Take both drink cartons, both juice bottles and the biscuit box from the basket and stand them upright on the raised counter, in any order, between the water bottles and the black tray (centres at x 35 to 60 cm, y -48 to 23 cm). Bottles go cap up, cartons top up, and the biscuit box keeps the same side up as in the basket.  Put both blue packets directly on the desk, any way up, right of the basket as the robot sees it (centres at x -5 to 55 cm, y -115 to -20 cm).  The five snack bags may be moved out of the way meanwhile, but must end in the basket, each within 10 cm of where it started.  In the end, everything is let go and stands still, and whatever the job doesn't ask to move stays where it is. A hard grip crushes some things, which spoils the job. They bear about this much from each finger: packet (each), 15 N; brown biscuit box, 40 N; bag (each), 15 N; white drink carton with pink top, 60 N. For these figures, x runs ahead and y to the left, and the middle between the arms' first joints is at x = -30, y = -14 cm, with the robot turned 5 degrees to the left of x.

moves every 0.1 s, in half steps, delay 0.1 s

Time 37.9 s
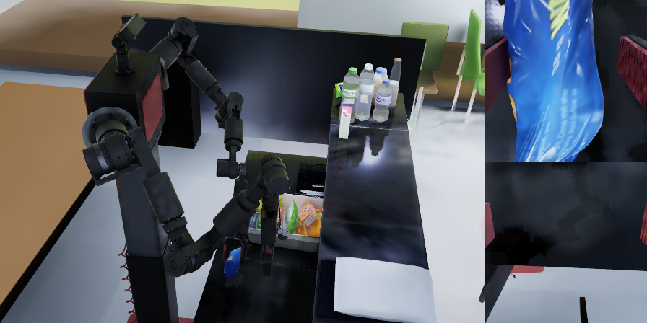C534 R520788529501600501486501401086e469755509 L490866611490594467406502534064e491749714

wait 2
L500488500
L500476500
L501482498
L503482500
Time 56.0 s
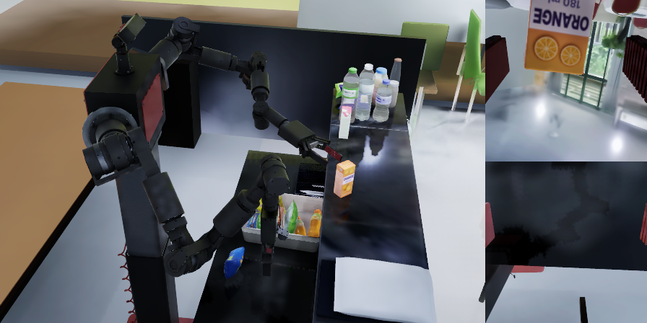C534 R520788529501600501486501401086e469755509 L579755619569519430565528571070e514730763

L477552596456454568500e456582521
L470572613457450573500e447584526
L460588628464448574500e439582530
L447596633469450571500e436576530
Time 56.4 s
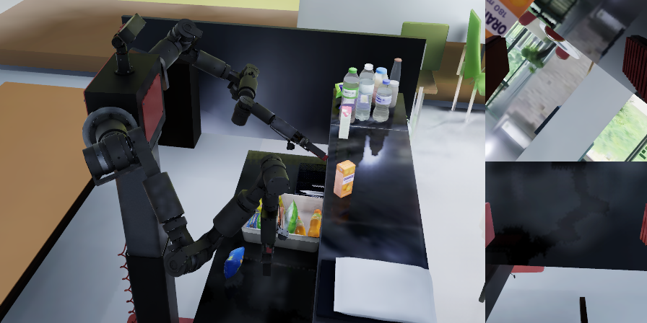C534 R520788529501600501486501401086e469755509 L573768642577538449511571569070e504746768

L439594626475454565500e436568530
L440584612482462556500e440556528
L448564587487470541500e451540521
L465538551492482525500e470524514
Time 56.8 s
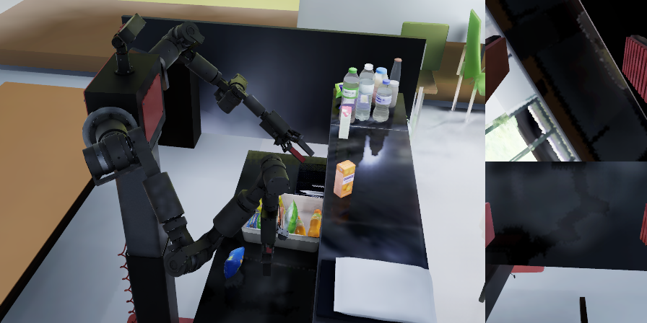C534 R520788529501600501486501401086e469755509 L561785665570561463462575554070e494757772

L485516518498494509500e488510505
L496502502
hold
hold
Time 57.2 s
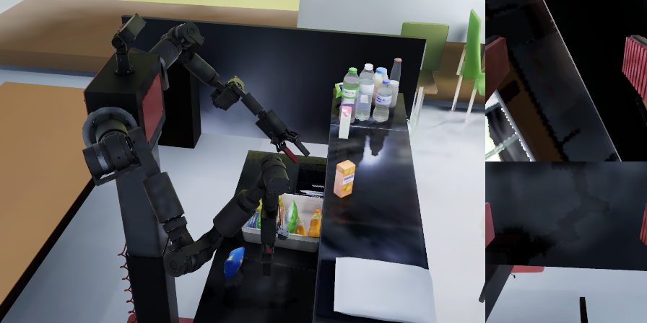C534 R520788529501600501486501401086e469755509 L559787668568564465457574552070e491759773

hold
L505510504500500503500e499500502
L514534512501498511500e496502502
L526566525503494521500e494506501
L533596535504492529500e491510498
L532618543501490540500e486514498
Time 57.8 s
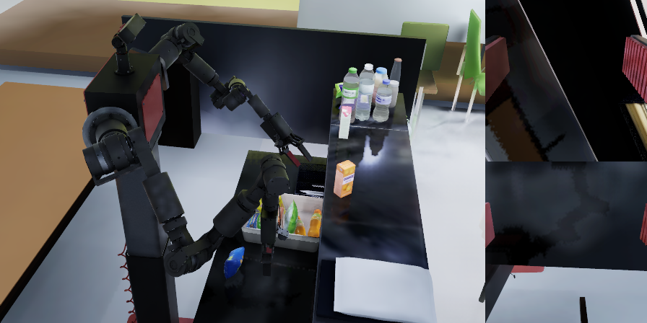C534 R520788529501600501486501401086e469755509 L563799672560573468446566552070e490761773

L526632547493486549500e483516499
L511638546485484552500e480518499
L497636541477480556500e477520499
L486626532469476555500e476520498
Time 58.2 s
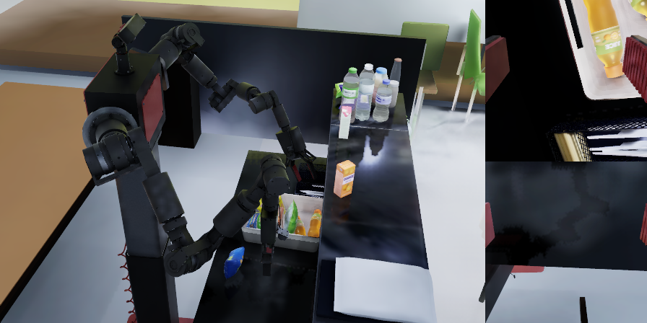C534 R520788529501600501486501401086e469755509 L566827681532588465420545540070e486764773

L477608518461474553500e476520498
L480592512459470549500e476520498
L481574505458468543500e477518496
L486558501461468535500e477516496
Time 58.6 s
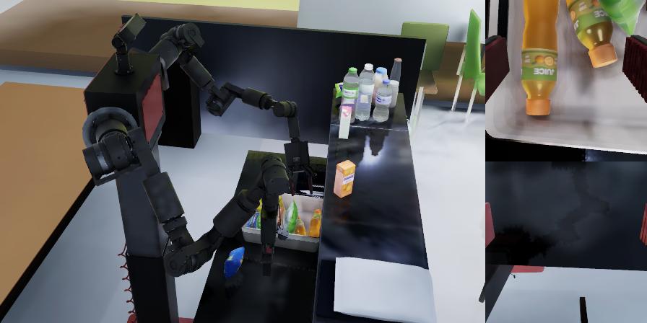C534 R520788529501600501486501401086e469755509 L562847684511582443403521512070e482768772

L490546502468470528500e481514497
L494532501475478521500e487510497
L497518500485486511500e493506496
L497506500495494506500e496502499
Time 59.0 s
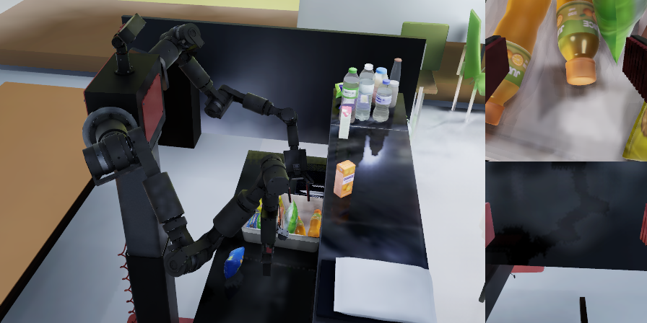C534 R520788529501600501486501401086e469755509 L560854684510572431400507493070e479770772

hold
hold
hold
hold
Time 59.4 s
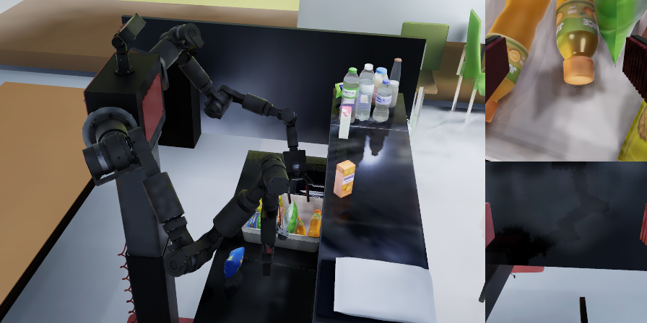C534 R520788529501600501486501401086e469755509 L560854684509571431400506493070e479770771

L501504496500500500495
L502510491500500500495
L502512488500500500495
L500510487500500500490
L500510487500500500490
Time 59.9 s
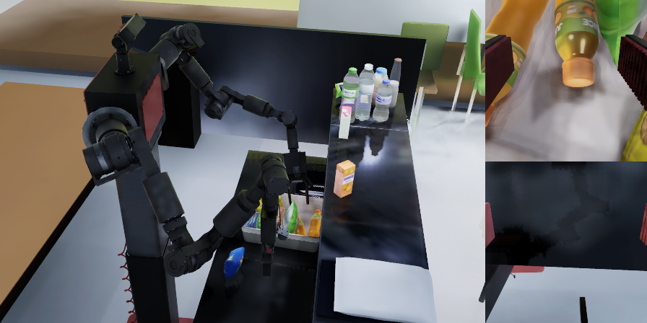C534 R520788529501600501486501401086e469755509 L560856682509571430400506493063e479770770

L500510487500502500490
L501512483500502500490
L502512478500500500490
L500506487500500500490
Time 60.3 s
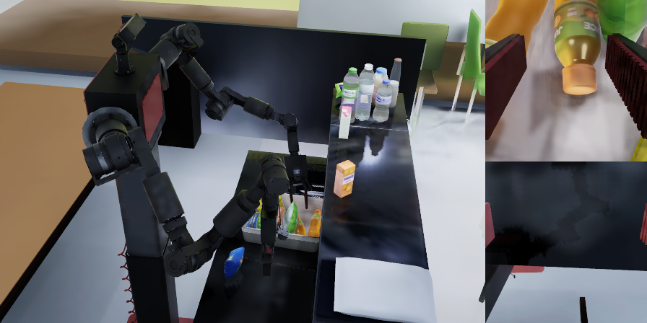C534 R520788529501600501486501401086e469755509 L561858679509571430400506493044e481770767

L499506486500500500490
L501510483500500500490
L502508486500500500490
L500506487500500500490
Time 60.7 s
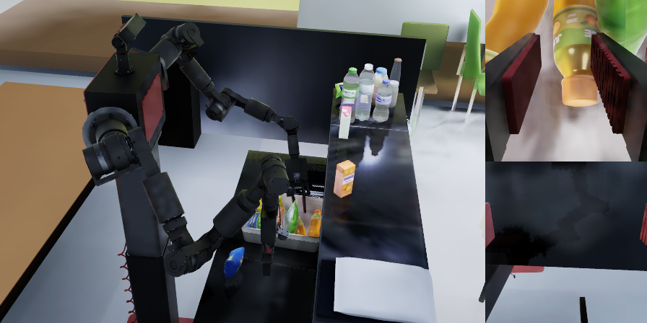C534 R520788529501600501486501401086e469755509 L561860676509571430400506493031e481770765

L499508486500500500490
L499508486500500500494
L501504490
L501504490
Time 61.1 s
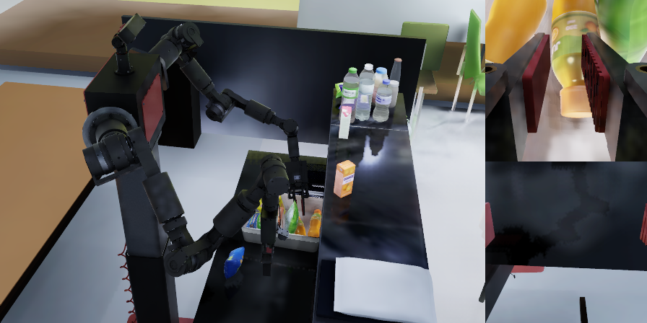C534 R520788529501600501486501401086e469755509 L561861674509571430400506493020e482770763

L501504490
L501504490
L501504490
L499504492
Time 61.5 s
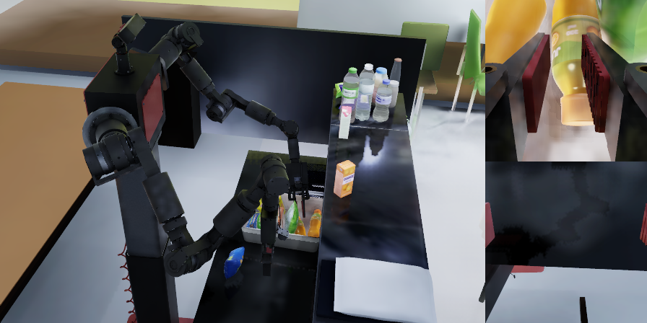C534 R520788529501600501486501401086e469755509 L561862672509571430400506493020e483770761

L499502494
L497502497500500500505
L495502496500500500505
L495502496
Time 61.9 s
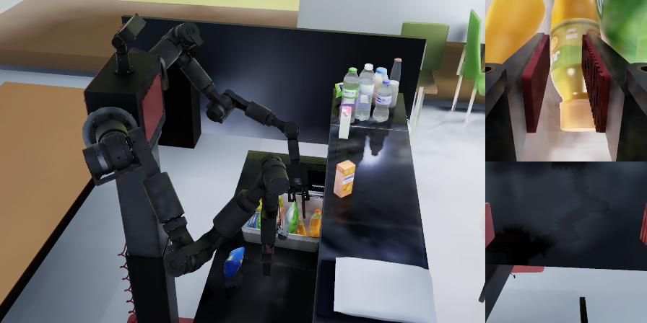C534 R520788529501600501486501401086e469755509 L561863671509571430400506493023e483770760

L497502497500500500509
L497502497500500500509
L495502496500500500507
L495502496500500500510
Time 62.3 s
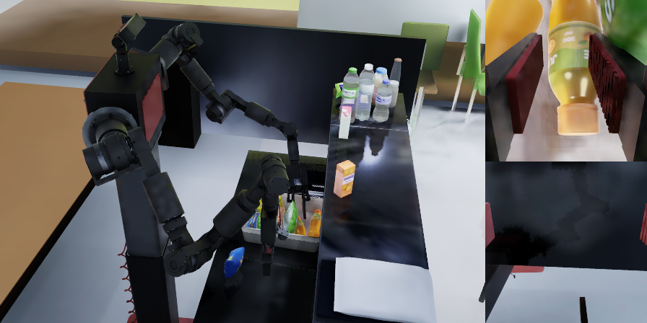C534 R520788529501600501486501401086e469755509 L560863670509571430400507493032e482770760

L495502496500500500509
L495500496499500502507
L494500498499500502510
L497502497500500500509
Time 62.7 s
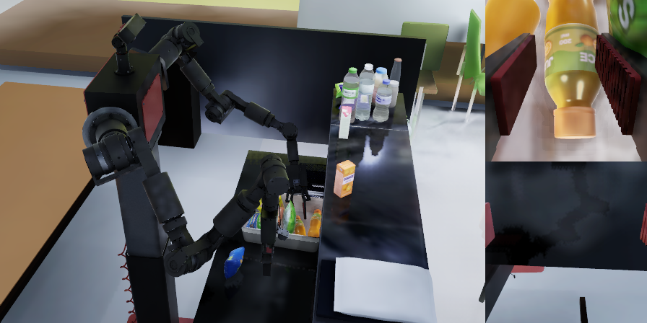C534 R520788529501600501486501401086e469755509 L560863670509571430400506493042e482770760

L497502497500500500506
L495502496500500500509
L495502496500500500509
L494502498500500500507
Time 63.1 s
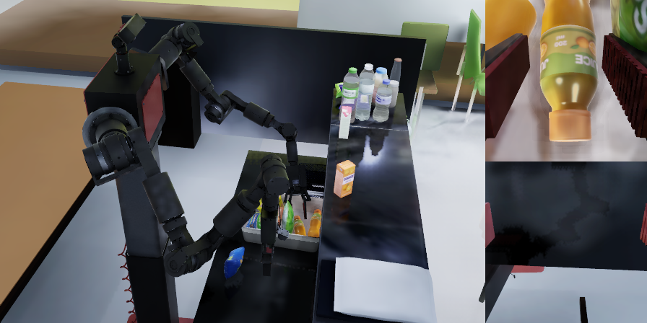C534 R520788529501600501486501401086e469755509 L559863669509571430400506493052e481771760

hold
hold
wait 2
L501508498
L501516498
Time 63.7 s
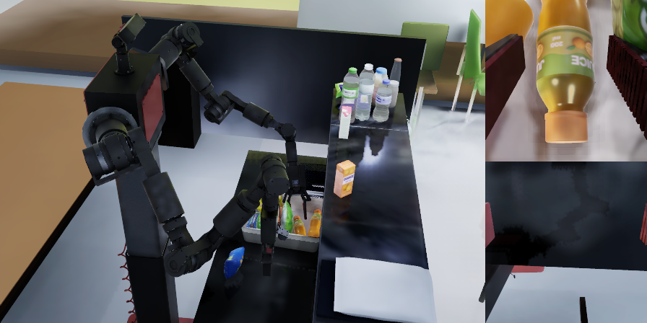C534 R520788529501600501486501401086e469755509 L559864669509571430400507493052e481771760

L500518497
L500520497
L501520498
L503518497
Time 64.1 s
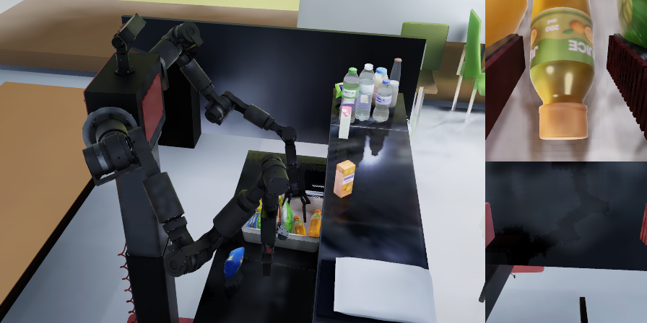C534 R520788529501600501486501401086e469755509 L558869669509571430400507494052e482770758

L501518496
L501518496
L501520498500498500500
L501520498
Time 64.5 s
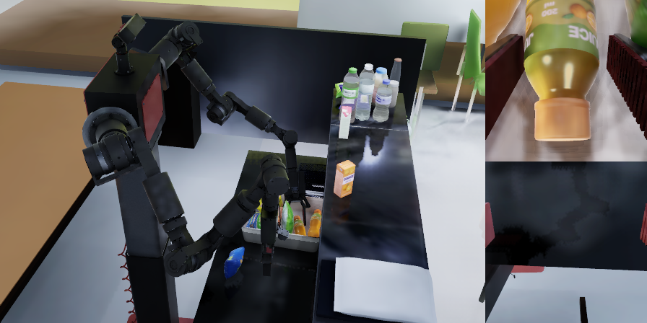C534 R520788529501600501486501401086e469755509 L559874669510571431400507493052e484769755

L500510497500500500491
L501500498500500500491
L501500498500500500482
L500500500500500500482
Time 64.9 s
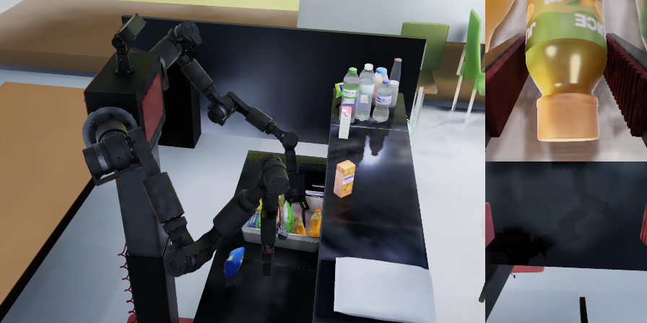C534 R520788529501600501486501401086e469755509 L559874669510571431400507493044e485769754

L500498500500500500482
L500500500500500500482
L500500500500500500491
L500500500500500500491
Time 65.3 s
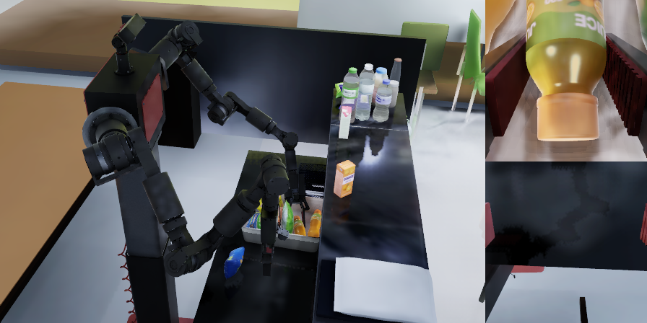C534 R520788529501600501486501401086e469755509 L559874669510571431401507493042e485769754

L503490503500500500491
L503480505
L502476507
L504478508
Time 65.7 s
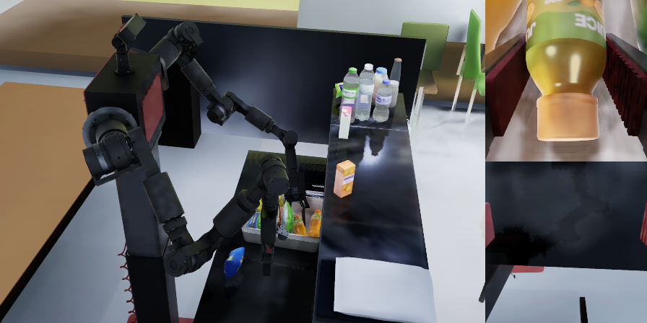C534 R520788529501600501486501401086e469755509 L559871669510571430401506492042e484770756

L504478508
L504478508
L506476508
L509474508
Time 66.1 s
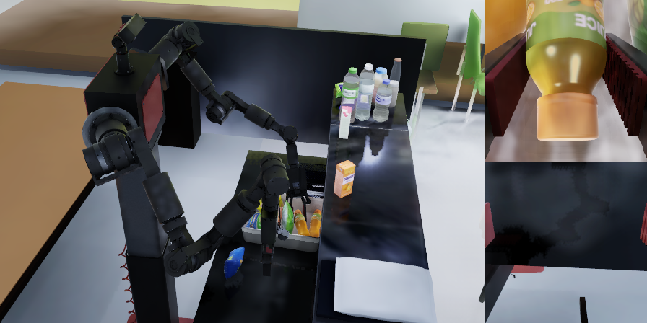C534 R520788529501600501486501401086e469755509 L560866671510571430400506492042e483770759

L506484505
L506482505
L508476506
L506484505
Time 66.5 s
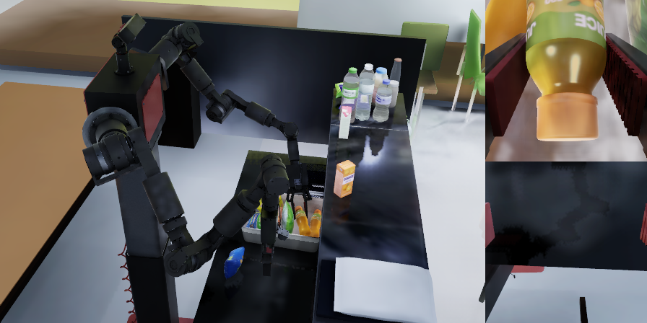C534 R520788529501600501486501401086e469755509 L562862672510571431400506493042e483770761

L507484504
L508476506
L506482505
L507482504
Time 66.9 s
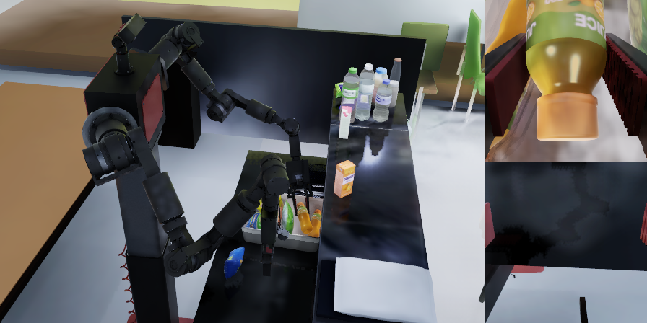C534 R520788529501600501486501401086e469755509 L563858673510571430401507492042e483769763

L506478505
L506484505
L503494503
hold
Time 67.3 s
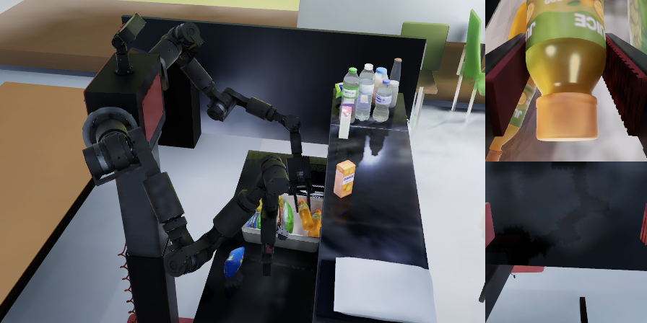C534 R520788529501600501486501401086e469755509 L564855673510571431400506493042e484769763

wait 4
L500486487500504497490e505498497
L497446453502520488490e518490484
L491394411504540477490e538476470
L481348380505558465490e554464454
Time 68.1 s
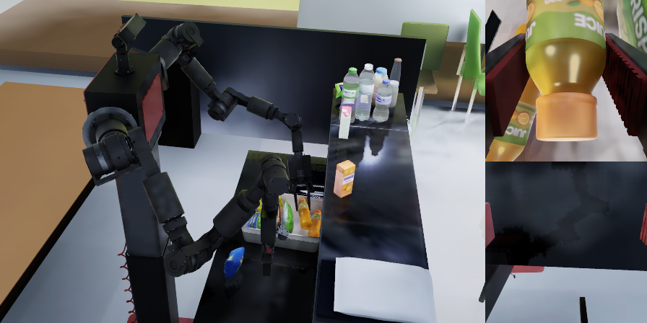C534 R520788529501600501486501401086e469755509 L562841662504572431402518513042e489765759

L464318371510572454490e566450443
L446300377516580443490e569436436
L433296397523584436490e570424428
L427302426531582429490e568412424
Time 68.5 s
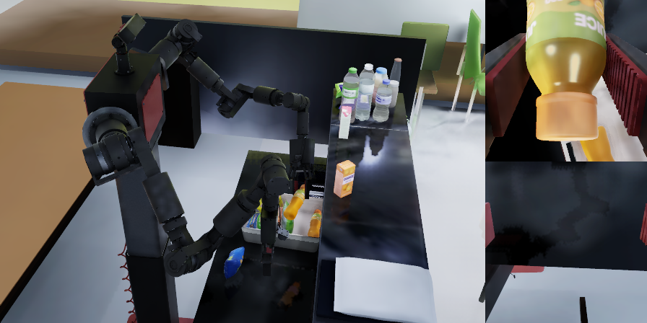C534 R520788529501600501486501401086e469755509 L552806641497580440434543561042e500754748

L431312455534578425490e562404426
L439322480535572420490e552398429
L452338501537562421490e541400435
L465352517536552426490e532400440
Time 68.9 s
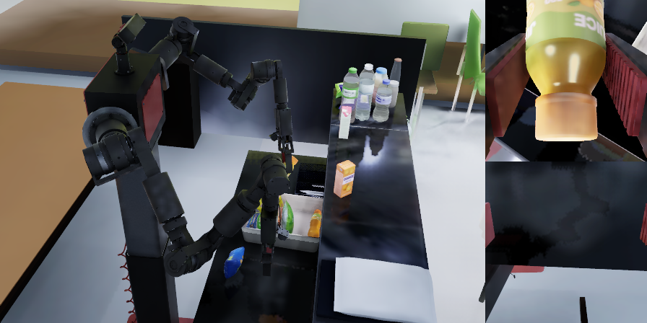C534 R520788529501600501486501401086e469755509 L539770636518590461502539592042e511735734

L474368525531540432490e521410450
L482386524526530441490e513424459
L489414519519520456490e507442470
L495450512511510475490e504466483
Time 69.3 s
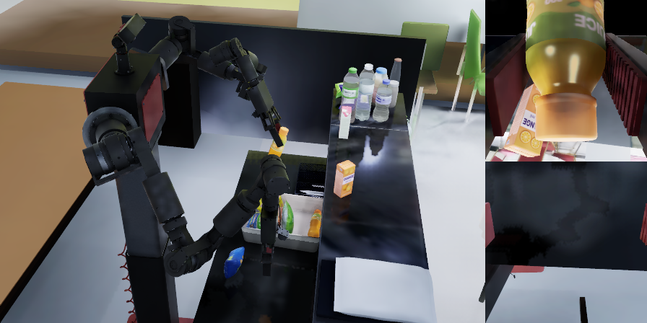C534 R520788529501600501486501401086e469755509 L535745642549583471536511593042e515720726

L499480504505504491490e501486493
L500494500
hold
hold
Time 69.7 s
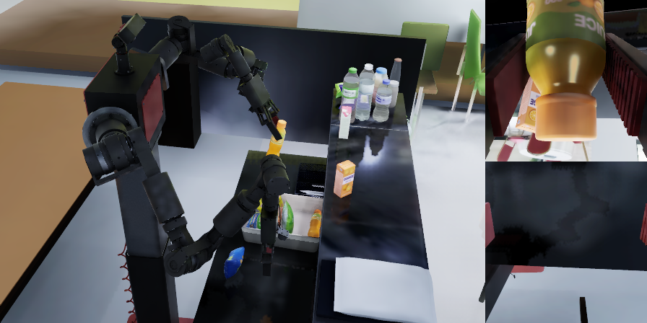C534 R520788529501600501486501401086e469755509 L535744642550582472537509592042e515717725

hold
L512502495e500502503
L546504476497502497490e502504507
L594508459495500493490e504504514
L640512458498498490490e504502517
L675512469499500486490e506504518
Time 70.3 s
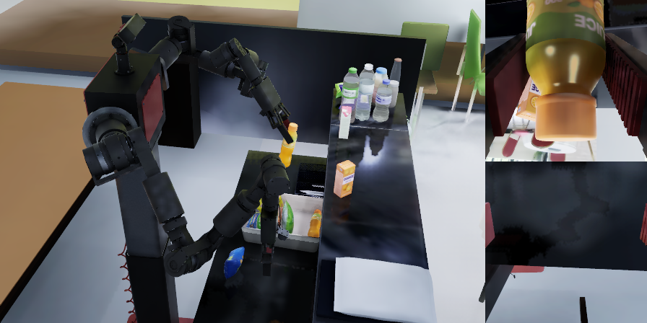C534 R520788529501600501486501401086e469755509 L557745634555578469540508591042e516718727

L688512490500498482490e506506521
L678512508504498480490e505504519
L648508519505498481490e504502514
L594506521505498488490e502502510
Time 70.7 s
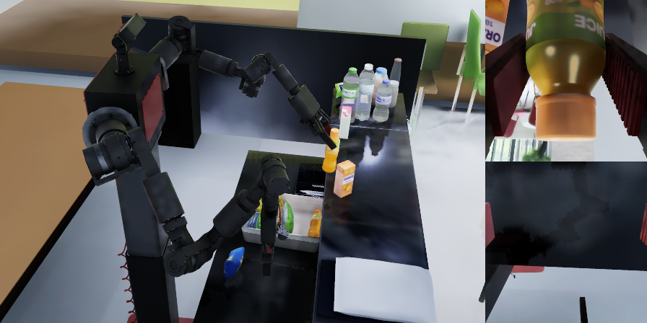C534 R520788529501600501486501401086e469755509 L591747636565571472540500592042e516718730

L535502511e500502503
L507500504
hold
hold
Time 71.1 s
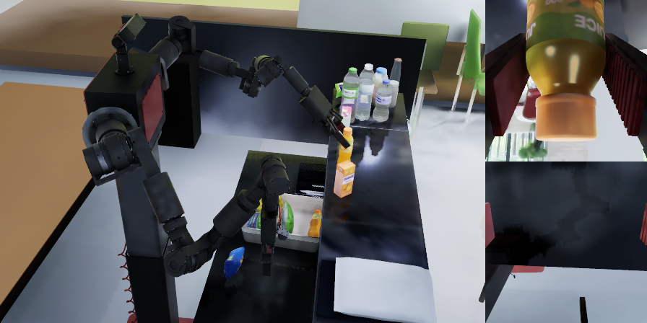C534 R520788529501600501486501401086e469755509 L594747637566570473540498592042e516719731

hold
L500508500
L500516500
L500520500
L500520500
L500516500
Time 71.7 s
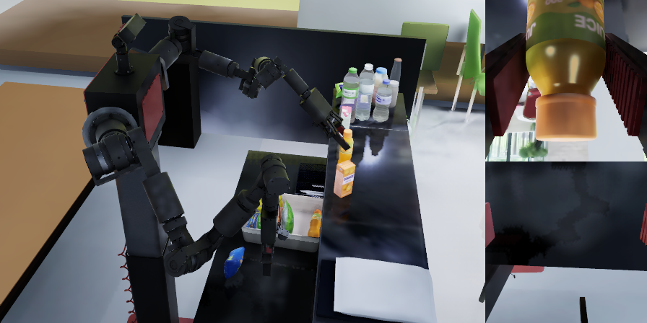C534 R520788529501600501486501401086e469755509 L594751637566570472540498592042e516720731

L500510500
L500504500500500500522
L499504502500500500522
L499504502500500500518
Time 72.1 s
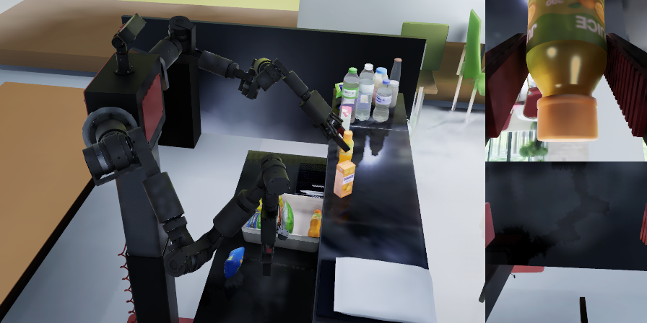C534 R520788529501600501486501401086e469755509 L594751636566570472540498591058e516721731

L500502500500500500505
hold
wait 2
L492492504
L485482506
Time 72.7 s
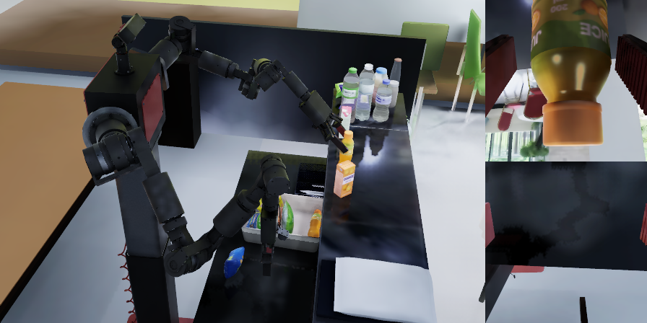C534 R520788529501600501486501401086e469755509 L592751636566569472541498591062e516721732

L484478507
L484480507
L484480507
L484478507
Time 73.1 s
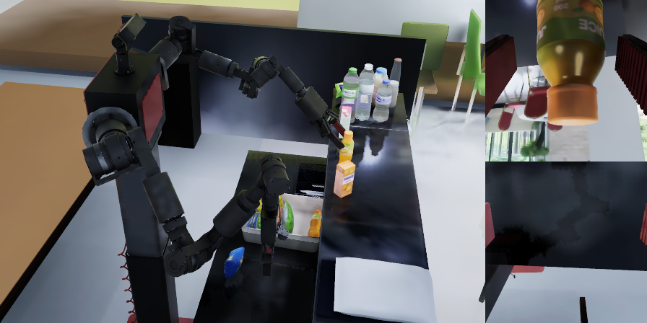C534 R520788529501600501486501401086e469755509 L589747638566570472541498591062e516720732

L485476506
L489474504
L496484502
L500494500
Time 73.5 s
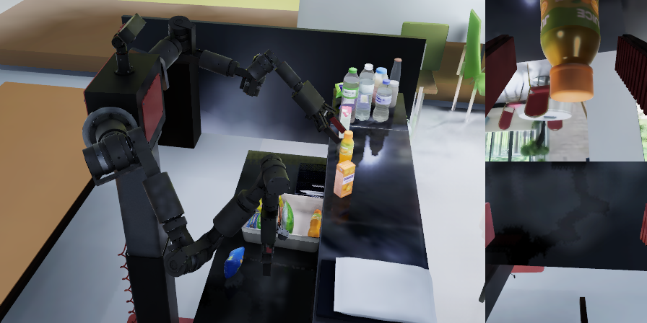C534 R520788529501600501486501401086e469755509 L587743638566569472541498591062e517719732

hold
hold
L489526504500498503500e497512500
L458592512502492510500e488544508
L418666523504486517500e476578516
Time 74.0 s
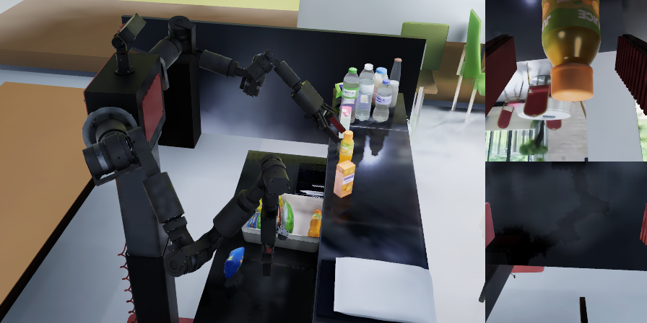C534 R520788529501600501486501401086e469755509 L582754640564572475536501593062e514726734

L382708535503484521500e463602526
L364706541504486524500e453606531
L370672540502488523500e456590528
L410608526501494514500e468556520
